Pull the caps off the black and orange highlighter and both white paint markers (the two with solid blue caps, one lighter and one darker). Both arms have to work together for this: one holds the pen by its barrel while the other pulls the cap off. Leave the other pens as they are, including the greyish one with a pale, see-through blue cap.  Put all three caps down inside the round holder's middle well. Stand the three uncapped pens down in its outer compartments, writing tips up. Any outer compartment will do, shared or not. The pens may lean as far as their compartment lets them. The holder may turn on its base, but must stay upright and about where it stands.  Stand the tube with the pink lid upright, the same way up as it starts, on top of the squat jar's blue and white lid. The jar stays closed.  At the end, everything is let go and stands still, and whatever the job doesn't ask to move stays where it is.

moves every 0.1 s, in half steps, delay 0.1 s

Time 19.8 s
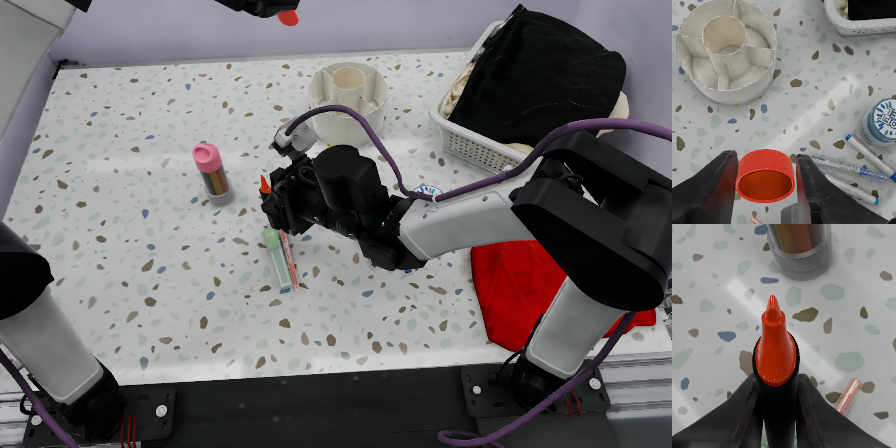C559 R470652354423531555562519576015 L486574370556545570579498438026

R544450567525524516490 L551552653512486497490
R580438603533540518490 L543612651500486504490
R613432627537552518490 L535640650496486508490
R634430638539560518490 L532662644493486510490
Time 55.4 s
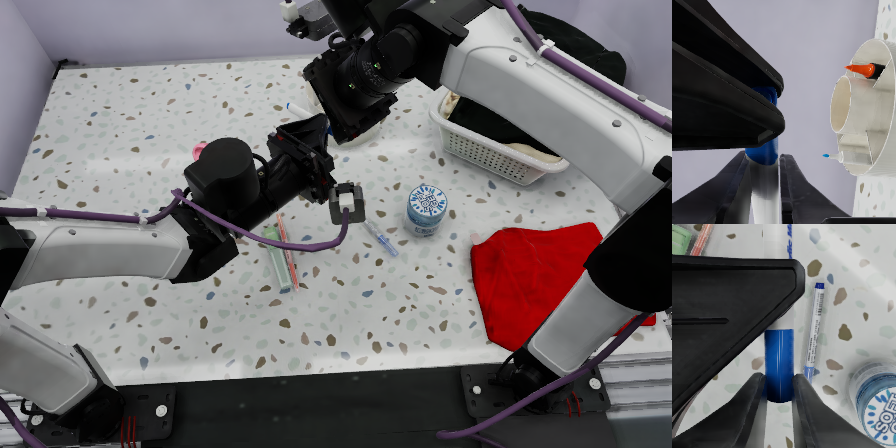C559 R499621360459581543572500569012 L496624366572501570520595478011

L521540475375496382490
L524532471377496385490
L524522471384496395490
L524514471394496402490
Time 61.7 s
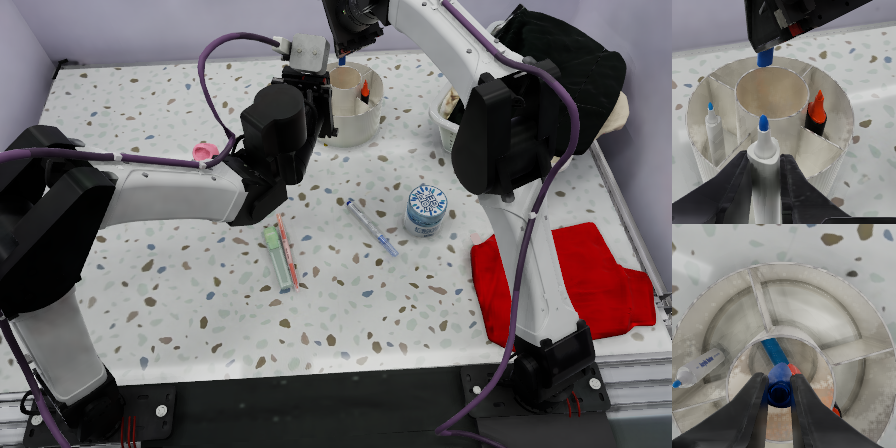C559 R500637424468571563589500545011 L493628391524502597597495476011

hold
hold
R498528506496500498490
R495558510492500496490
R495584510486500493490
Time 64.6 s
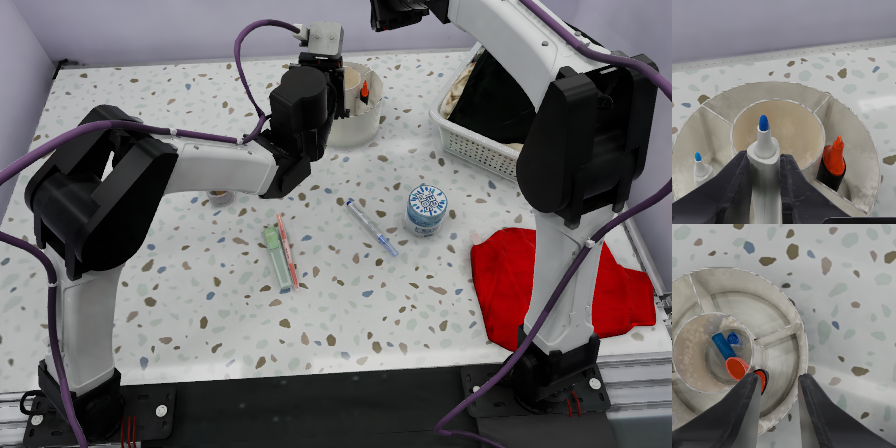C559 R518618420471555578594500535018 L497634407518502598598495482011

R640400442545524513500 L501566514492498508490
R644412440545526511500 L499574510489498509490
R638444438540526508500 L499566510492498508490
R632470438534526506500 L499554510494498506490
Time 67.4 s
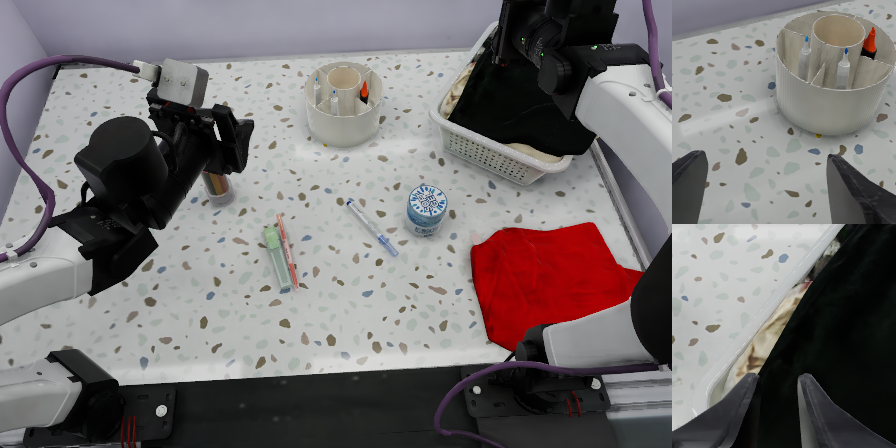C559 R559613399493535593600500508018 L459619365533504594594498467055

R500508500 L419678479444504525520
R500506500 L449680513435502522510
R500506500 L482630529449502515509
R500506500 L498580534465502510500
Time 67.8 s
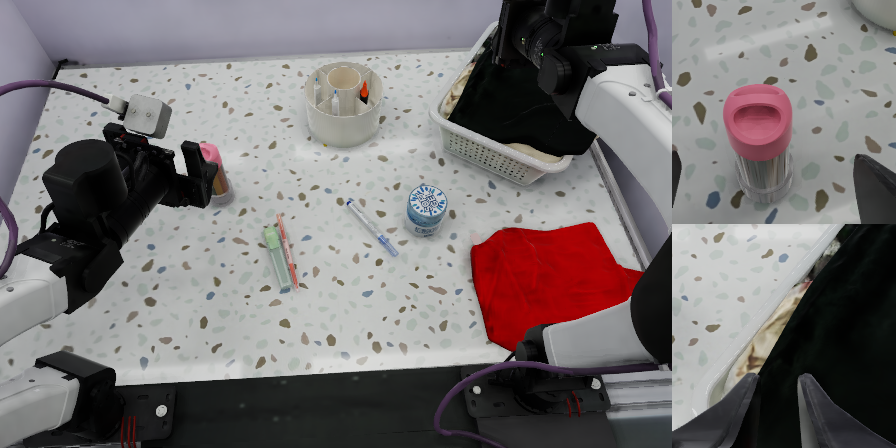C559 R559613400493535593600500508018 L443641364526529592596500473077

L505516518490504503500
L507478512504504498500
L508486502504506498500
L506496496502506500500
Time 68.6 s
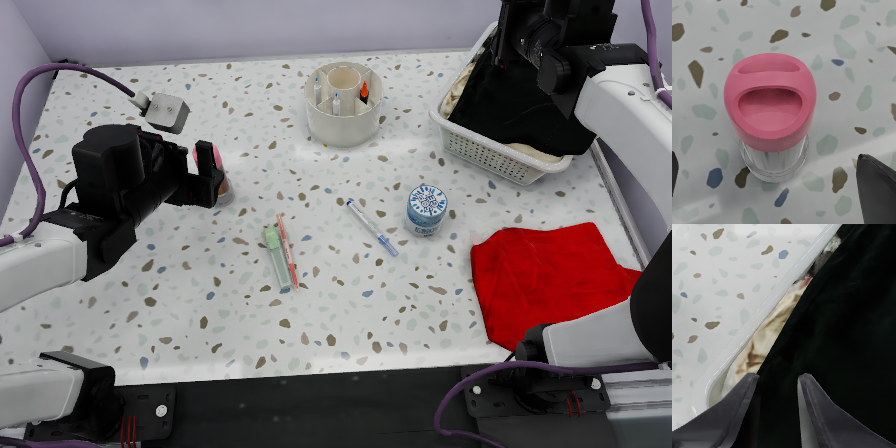C559 R559614400493536593600500508018 L443647368525539589596500472079

L502498496
hold
hold
hold
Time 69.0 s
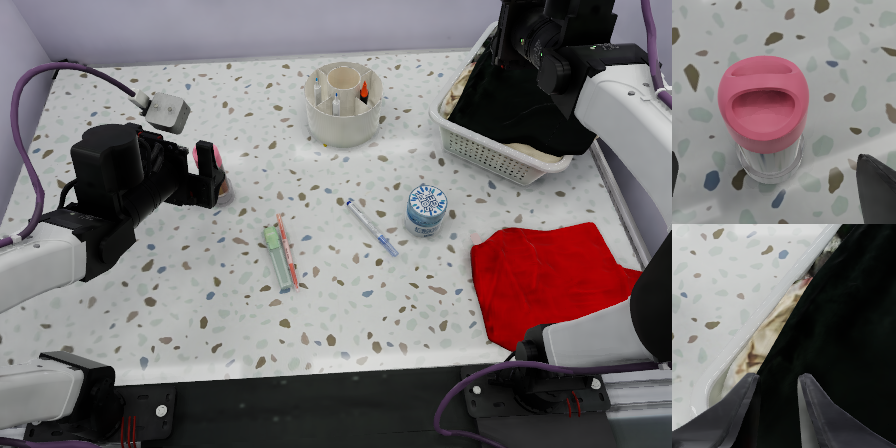C559 R559614400493536593600500508018 L443647368527538589596500471079

L500506498
L500506498
L500506498
L500508498
L498508498
L500506498
hold
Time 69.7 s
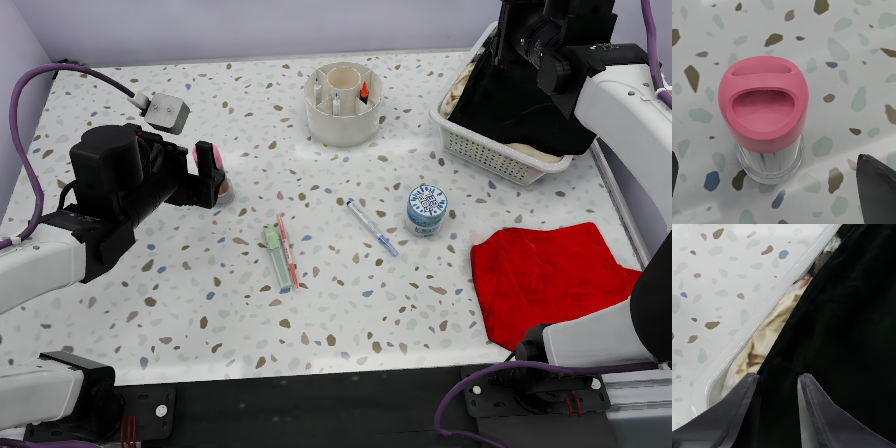C559 R559614400493536593600500508018 L443647368527538589596500471079

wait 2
L501532512488500503500
L505562522478498507500
L508586541469498508493
L513578557471498508493
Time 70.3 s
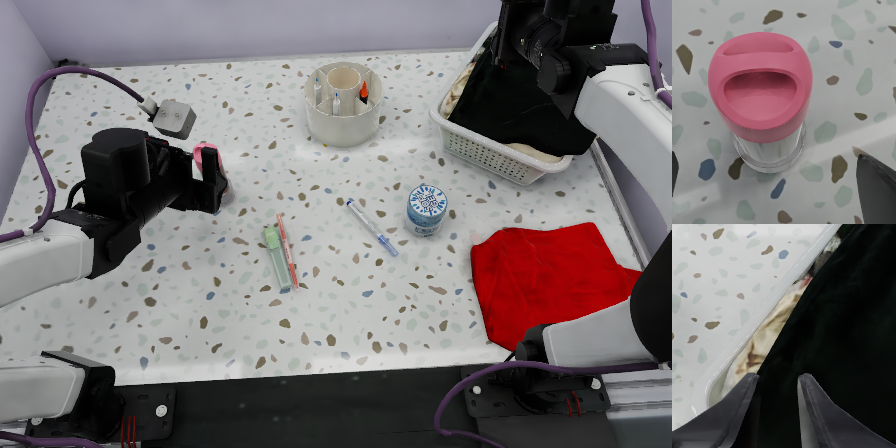C559 R559614400493536593600500508018 L443655368526546585596500471079

L514538563484498503486
L514508563494498502490
L507488545502498498481
L504482530504498498487
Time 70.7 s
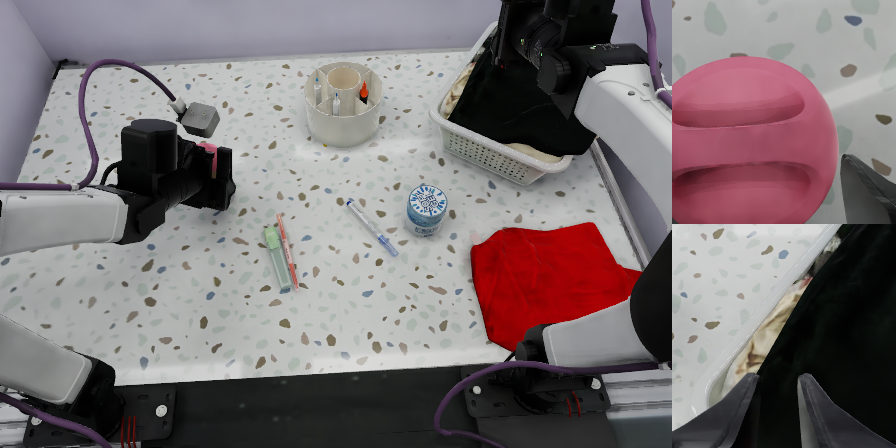C559 R559614400493536593600500508018 L445665375524556579596500471063

L501484518502498498491
L499484516
L499484516
L499484516
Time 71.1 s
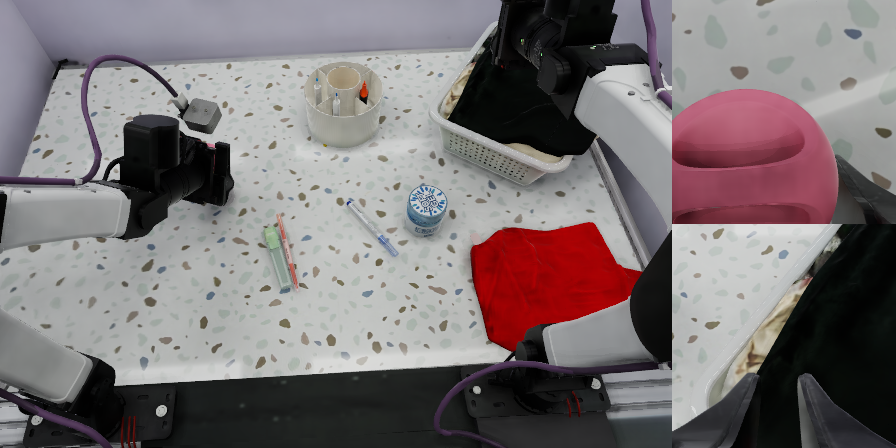C559 R559614400493536593600500508018 L446664376524556579596500471053

L499488514502498500467
L498496506500498500467
L498506498496500502476
L498506496496500500479
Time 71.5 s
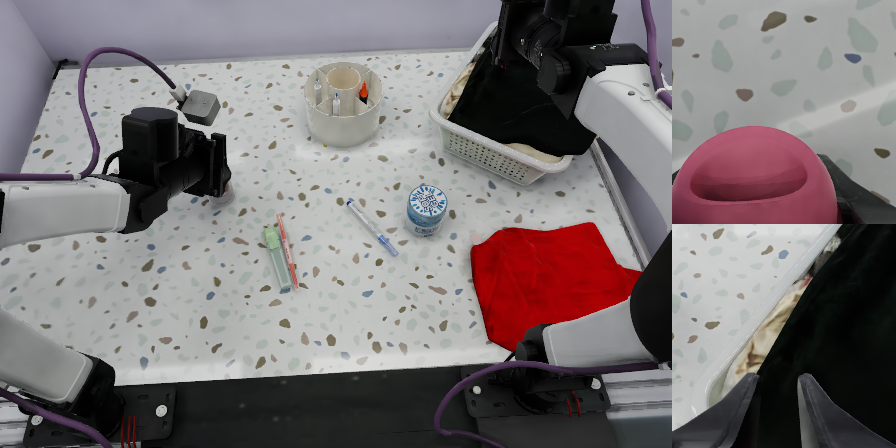C559 R559614400493536593600500508018 L446662378524554581596500471041

L498506496496500500479
L498506496498500500479
L498506496
L498506496
L503486488
L507466478502504500490
L552454475500516500490
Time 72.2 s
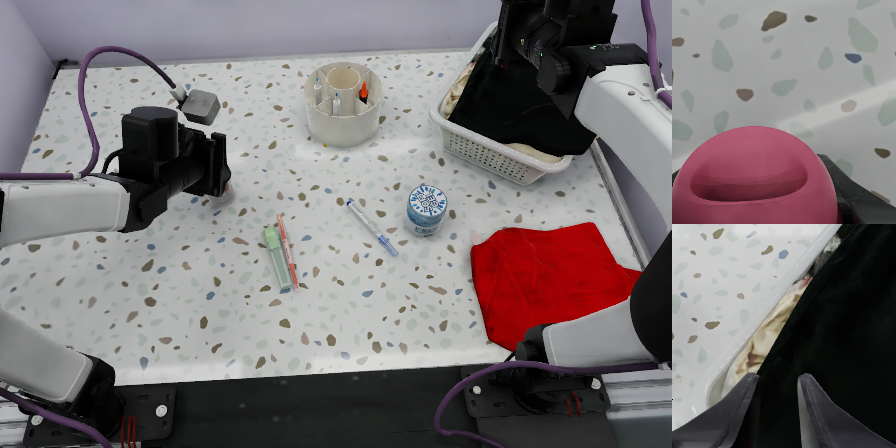C559 R559614400493536593600500508018 L446662378524555580596500471041

L598442476500526500490
L649438487500538500490
L683436495500544500490
L686446499498542500490
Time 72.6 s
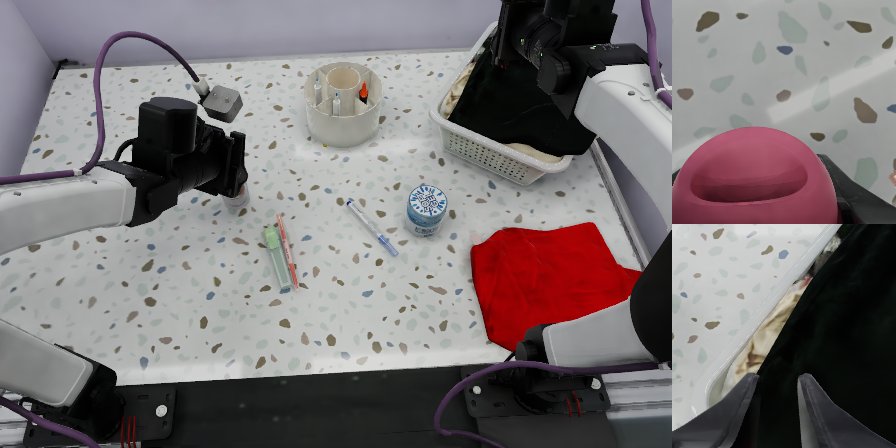C559 R559614400493536593600500508018 L462655375535557574590500457041

L681462495494540504490
L677466490494536504490
L681460491496534502490
L683446495502532496490
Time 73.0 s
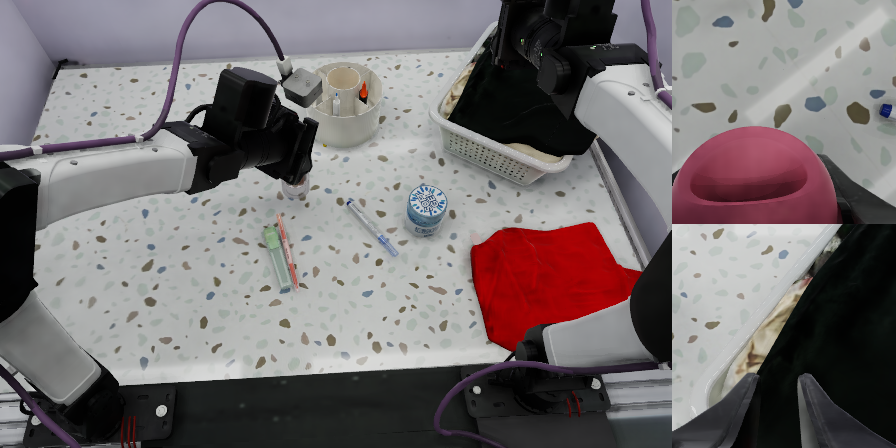C559 R559614400493536593600500508018 L486651376546561564581500441041

L680436499506530492490
L650424507513522487490
L624414511519516481490
L576432506515510483490
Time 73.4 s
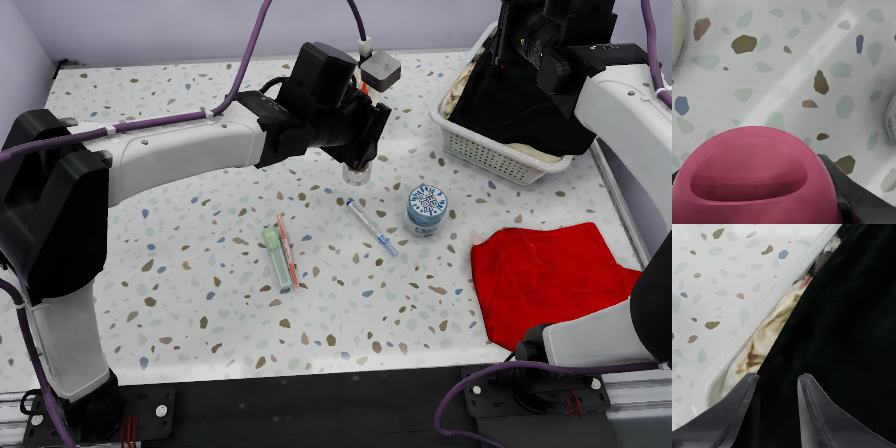C559 R559614400493536593600500508018 L512645378556559558572500430041

L544448501511506487490
L528464498509504490490
L524470495506504492490
L524470495506504492490
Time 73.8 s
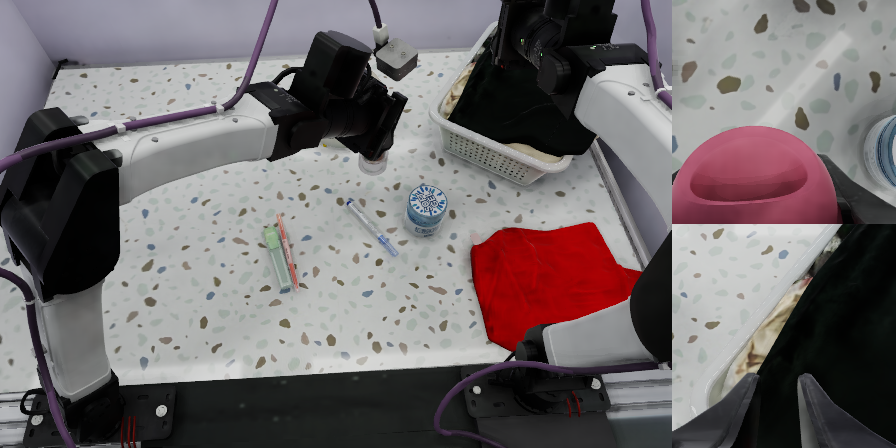C559 R559614400493536593600500508018 L516641379559556559571500429041

L526470496506504492490
L524470495506504492490
L520478495506502492490
L512486497504502494490
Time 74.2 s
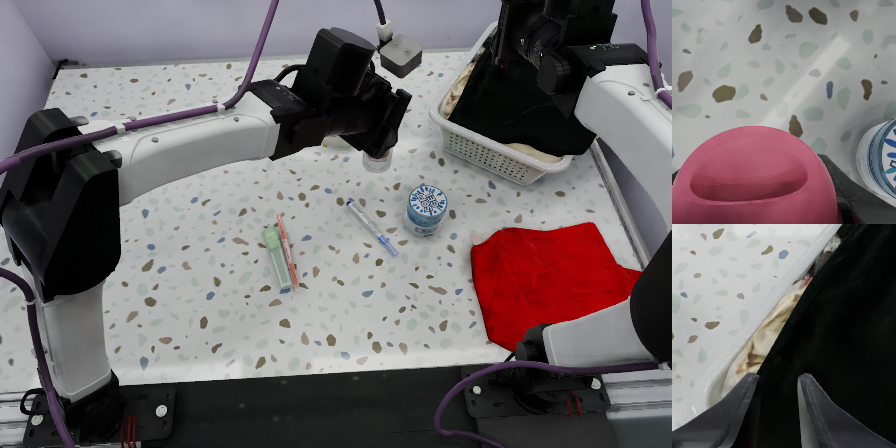C559 R559614400493536593600500508018 L519639378560554558569500428041

L506490502504500494490
L500492504
L498494504
hold
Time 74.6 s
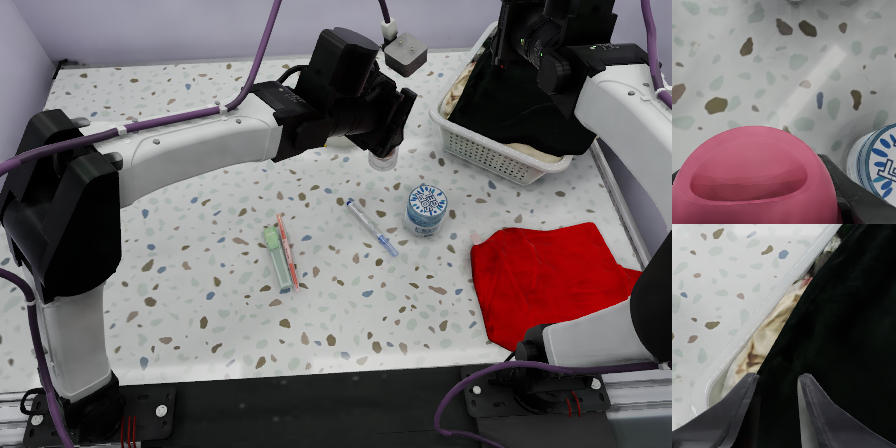C559 R559614400493536593600500508018 L520637378562552559569500428041

L494502500
L494504498
L492506498
L492504498
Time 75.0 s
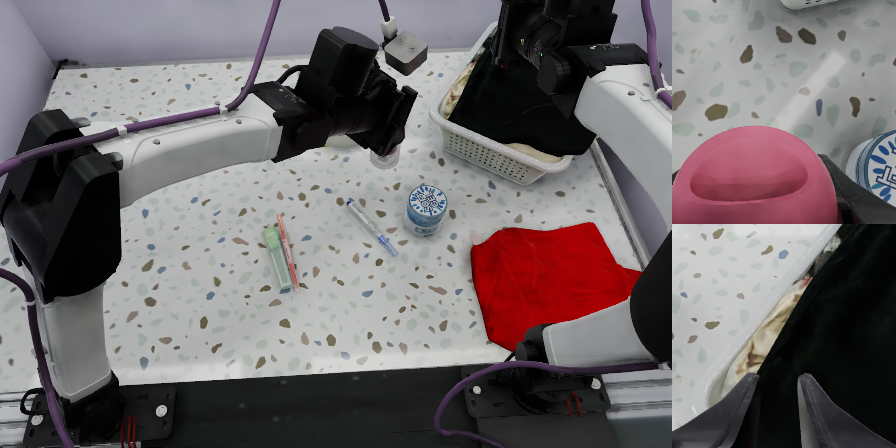C559 R559614400493536593600500508018 L520637378562551560569500428041

L494500500
L498494500
L500492500
L500492500
L500492500
L500492500
L500492500
L500494500
L521496479500506500490
L544500461500512500490
L568502442500518500490
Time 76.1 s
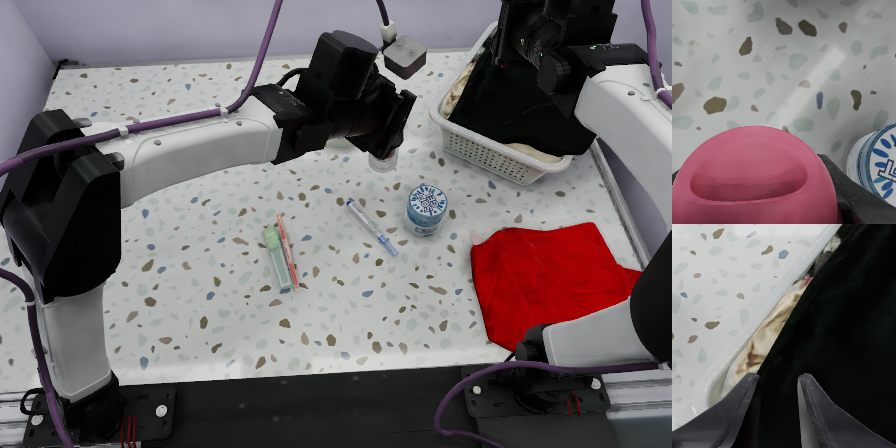C559 R559614400493536593600500508018 L520638378562552559569500428041

L589504425500522500490
L595506423500524500490
L592510433500522500490
L569534456498514504490
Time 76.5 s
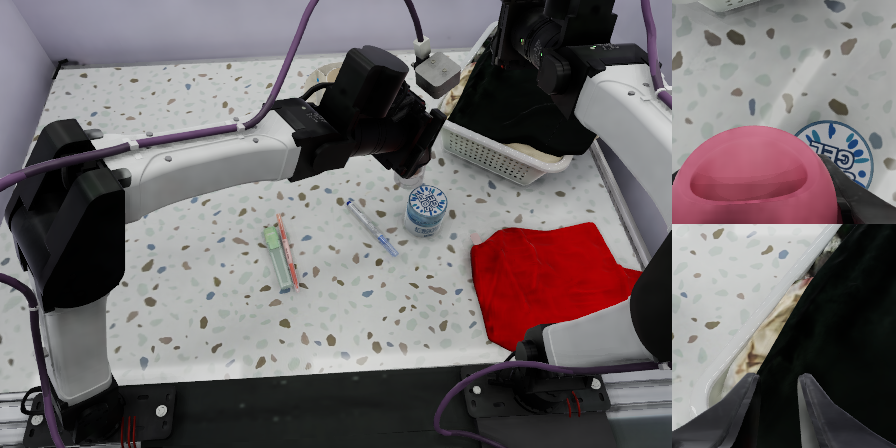C559 R559614400493536593600500508018 L533635365570549552559500420041

L548562475493508510490
L527578490491504514490
L516576499491502514490
L514560501493500510490
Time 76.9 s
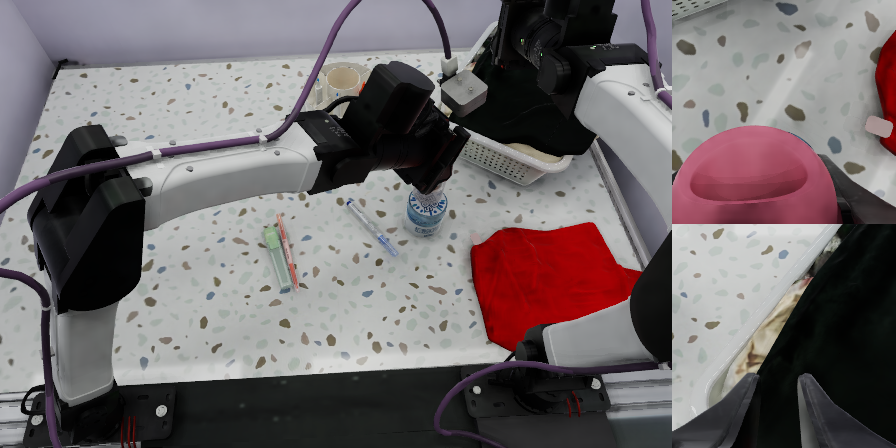C559 R559614400493536593600500508018 L537639362571552548557500418041

L512548501496500508490
L512540501496500508520
L512538501496500508520
L512536501496500506518
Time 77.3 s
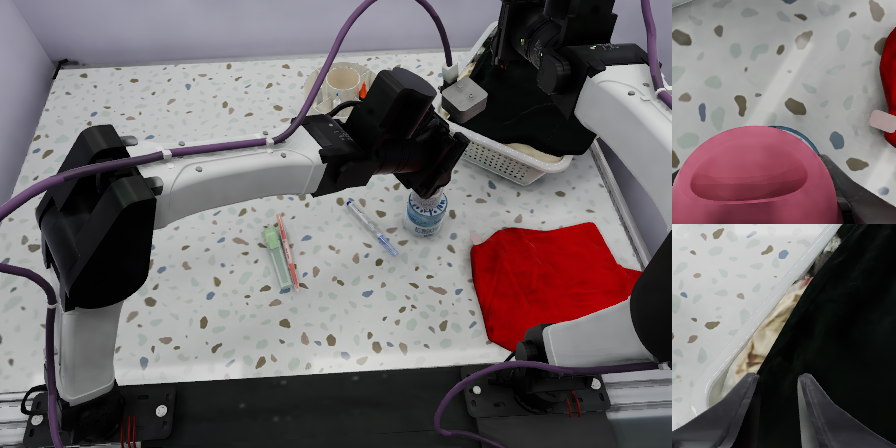C559 R559614400493536593600500508018 L537641362570553548557500418050

L510542499496500508500
L506548496495502510500
L506548496495502510500
L506544496495502510500
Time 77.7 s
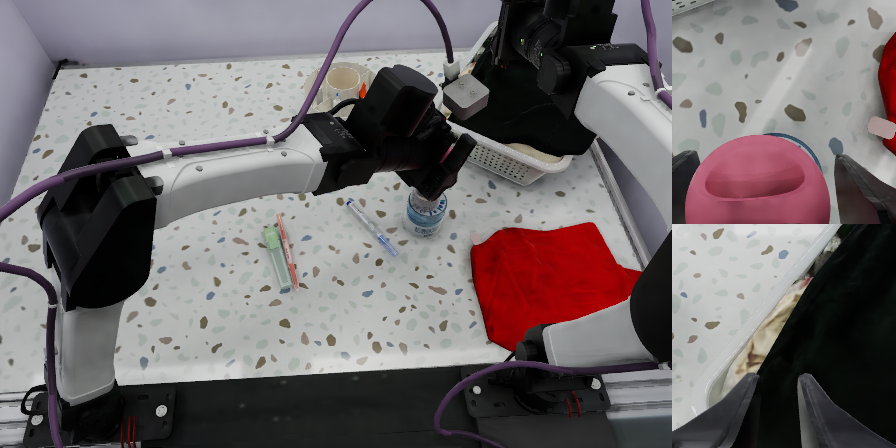C559 R559614400493536593600500508018 L538641362570552548557500418060

L504532496496500506518
L502512496498500504518
L500498498500500502514
L498494500
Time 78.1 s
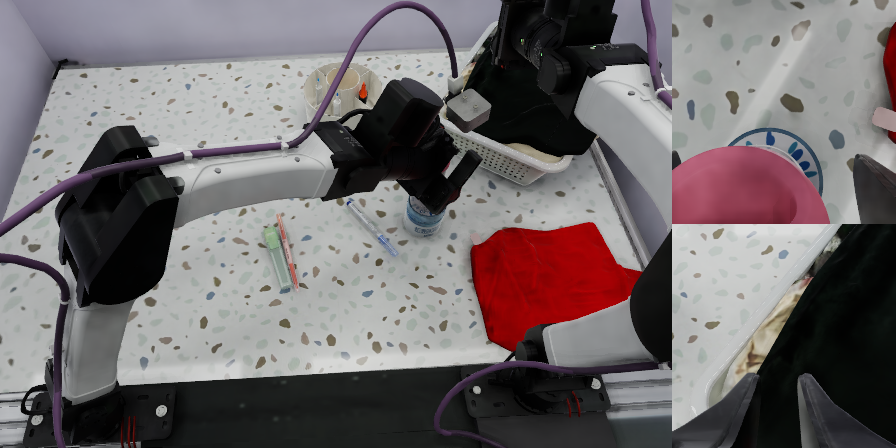C559 R559614400493536593600500508018 L539647362569556546556500417077

L496498500
L494502500
L494502500
L477480489
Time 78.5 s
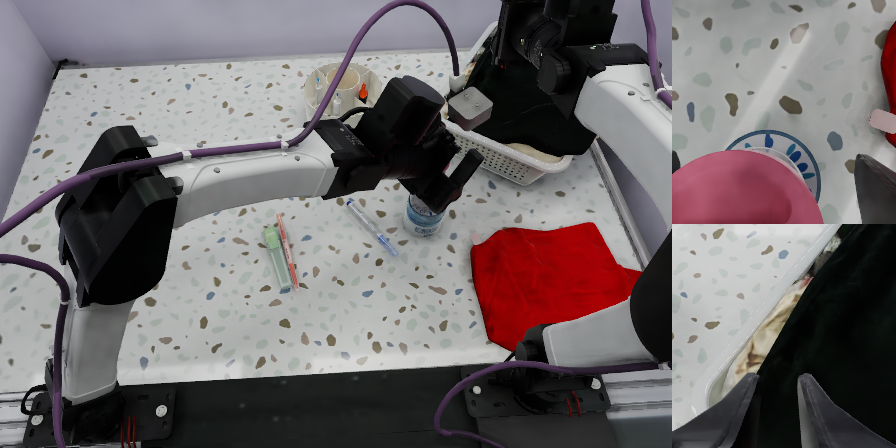C559 R559614400493536593600500508018 L539646362569556546556500417078

L459460480
L438436468498502502500
L420416459498500504500
L424392461
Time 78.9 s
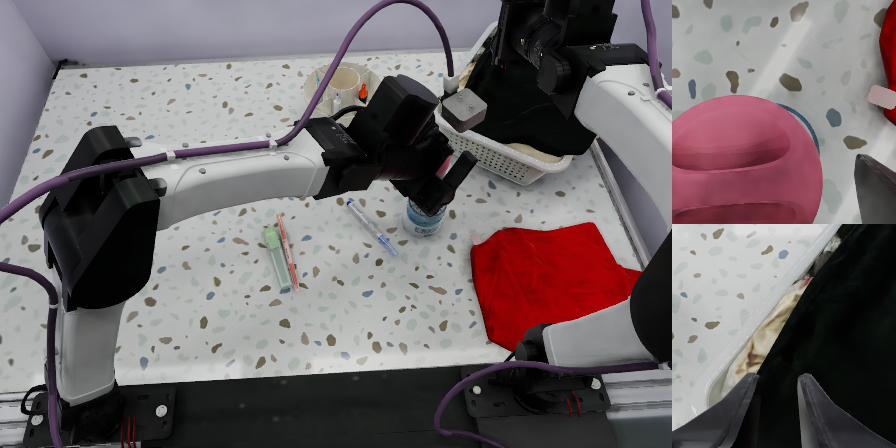C559 R559614400493536593600500508018 L535643359568558546556500417078

L432390466500500498500
L453408479504500496500
L474422494507500490500
L490446499506500492500
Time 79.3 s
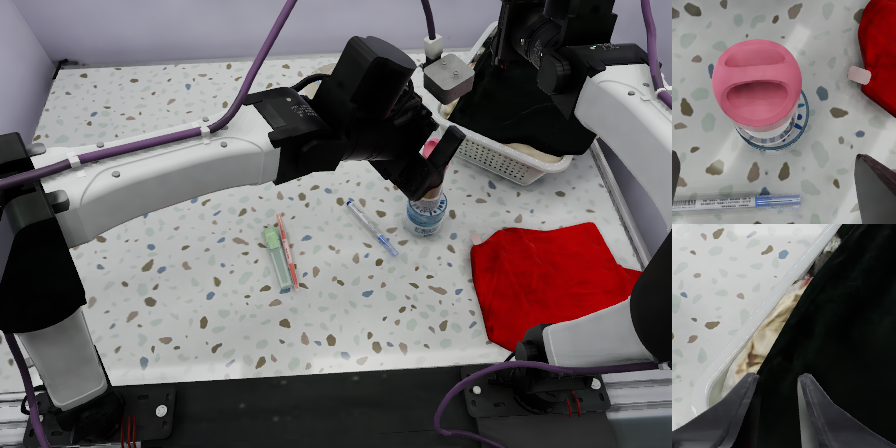C559 R559614400493536593600500508018 L528626354569555547556500417078

L492464506504500492500
L492472504504500494500
L492474506504500494500
L492474502504500494500
L492474504504500494500
L494474502
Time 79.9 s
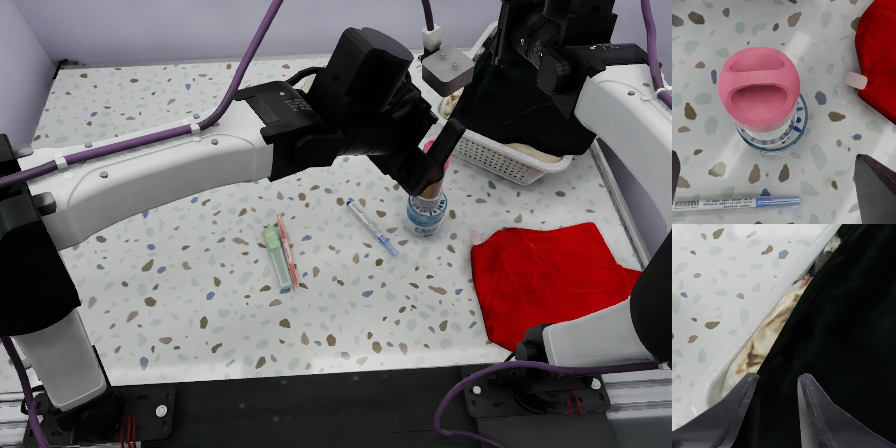C559 R559614400493536593600500508018 L528624354570553547556500417078

L496482502
L498494502
L500504504
L500508504
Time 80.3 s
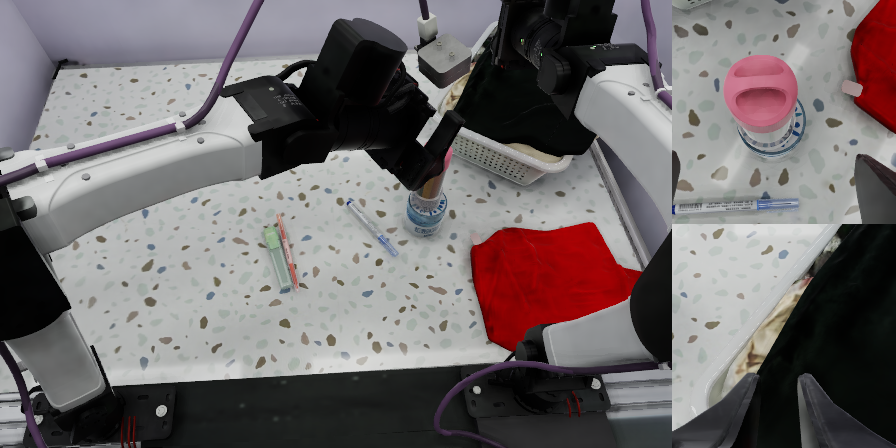C559 R559614400493536593600500508018 L527620354571551548556500417078

L500508504
L500508504
L502508502
L502508502
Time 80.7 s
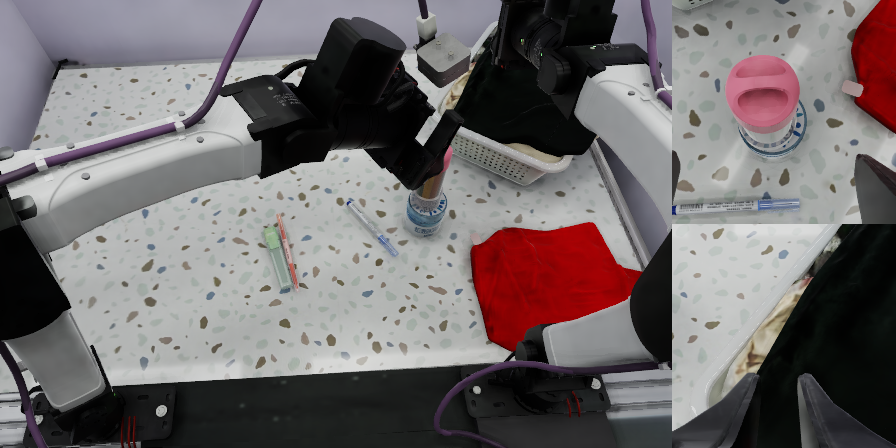C559 R559614400493536593600500508018 L527620354572551548556499417078

L502508500
L500510500
L500510500
L500510500
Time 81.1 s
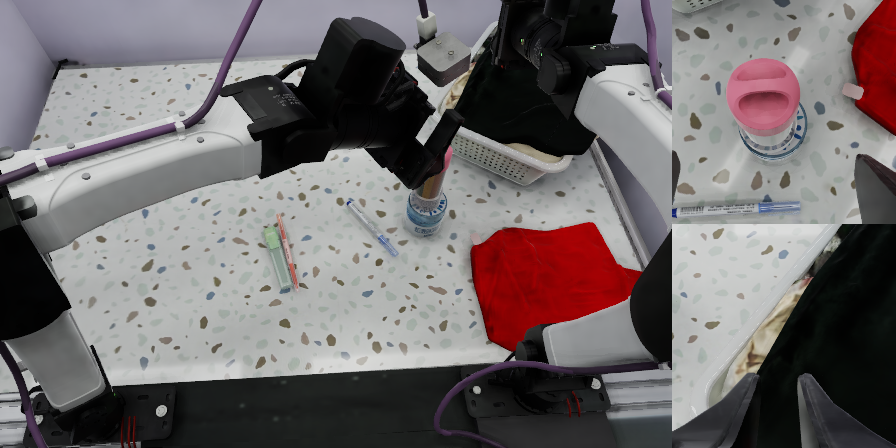C559 R559614400493536593600500508018 L527620354572550548556500417078

L500506500
L500504500
L500504500
L500504500
